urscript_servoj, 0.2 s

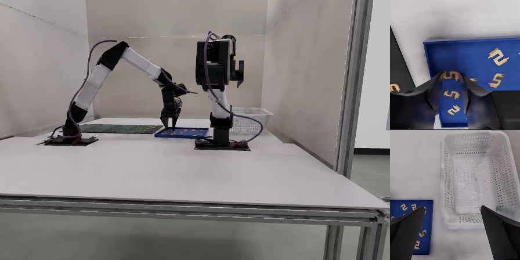R joints -11 34 47 -38 -6 -2, 233 -332 236, 90 -7 -43, -8 -100 0, 94. L joints -58 122 92 -44 -19 -47, 265 -55 22, 41 -5 -91, -13 -99 -1, 32. Camera -890 -273 226, 98 8 -18, 8 -100 0
servoj([-0.1860, 0.5943, 0.8241, -0.6662, -0.0964, -0.0378]) # right
rq_move(1) # right
servoj([-1.0073, 2.1349, 1.6039, -0.7597, -0.3238, -0.8272]) # left
rq_move(169) # left

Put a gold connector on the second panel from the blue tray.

rq_move(2) # right
servoj([-1.0061, 2.1413, 1.6116, -0.7718, -0.3269, -0.8345]) # left
rq_move(202) # left
